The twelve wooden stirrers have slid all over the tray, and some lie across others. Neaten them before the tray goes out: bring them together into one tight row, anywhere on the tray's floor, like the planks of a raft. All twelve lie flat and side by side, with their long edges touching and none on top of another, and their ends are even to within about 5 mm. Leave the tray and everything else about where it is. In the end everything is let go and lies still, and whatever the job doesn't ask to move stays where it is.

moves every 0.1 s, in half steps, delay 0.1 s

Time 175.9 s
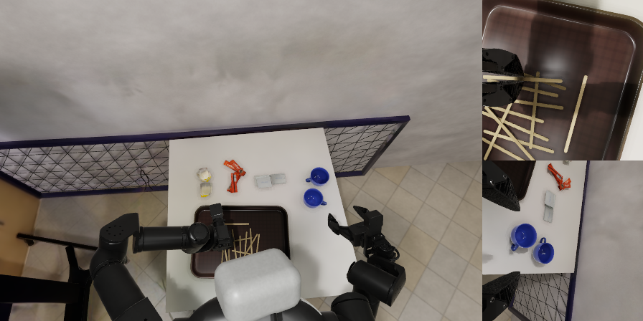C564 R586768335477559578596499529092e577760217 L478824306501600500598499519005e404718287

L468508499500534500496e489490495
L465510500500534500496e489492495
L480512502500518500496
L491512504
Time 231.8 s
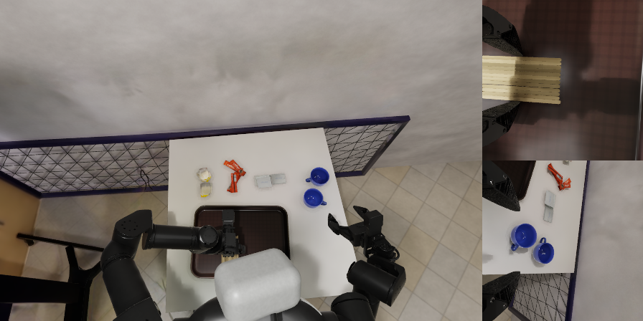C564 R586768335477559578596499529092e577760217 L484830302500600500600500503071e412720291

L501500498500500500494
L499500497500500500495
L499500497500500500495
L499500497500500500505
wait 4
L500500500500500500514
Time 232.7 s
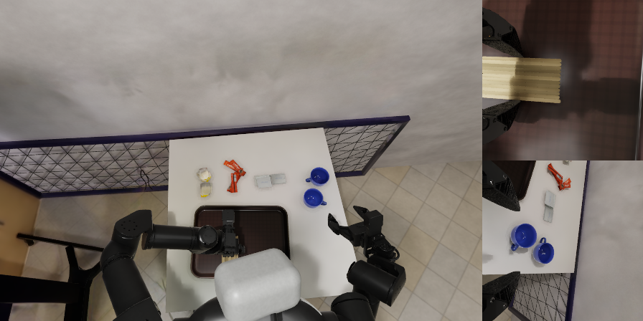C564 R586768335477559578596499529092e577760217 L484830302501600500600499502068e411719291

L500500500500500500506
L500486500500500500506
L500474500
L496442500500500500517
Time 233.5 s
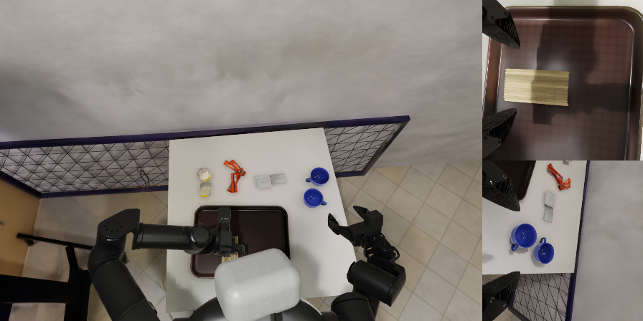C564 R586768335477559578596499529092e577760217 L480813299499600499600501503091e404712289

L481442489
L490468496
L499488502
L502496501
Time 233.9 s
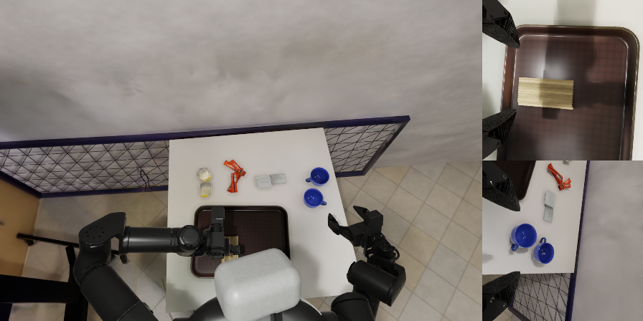C564 R586768335477559578596499529092e577760217 L476804297500600500600500503092e397708285

L503496502
L502496504
L502496504
hold
hold
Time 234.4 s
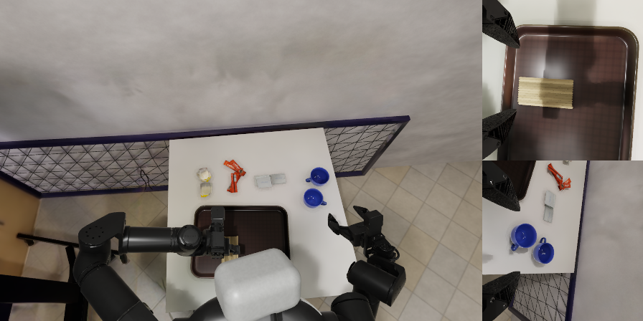C564 R586768335477559578596499529092e577760217 L476804297501600500600499503092e397708285

hold
hold
hold
hold
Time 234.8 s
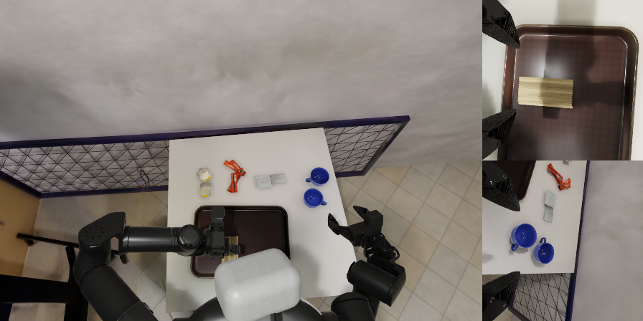C564 R586768335477559578596499529092e577760217 L476804297501600500600499503092e397708285

hold
hold
hold
hold
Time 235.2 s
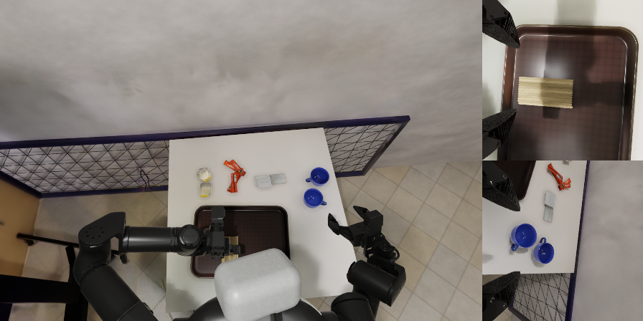C564 R586768335477559578596499529092e577760217 L476804297501600500600499503092e397708285

hold
hold
hold
hold
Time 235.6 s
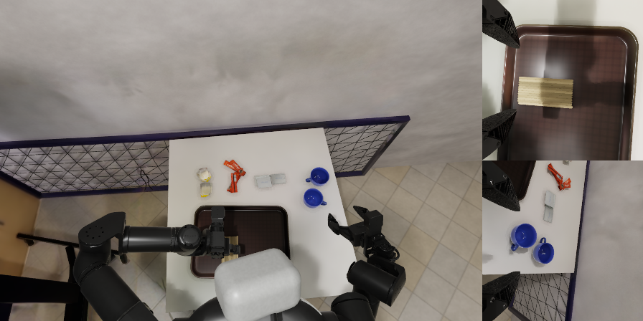C564 R586768335477559578596499529092e577760217 L476804297501600500600499503092e397708285

done
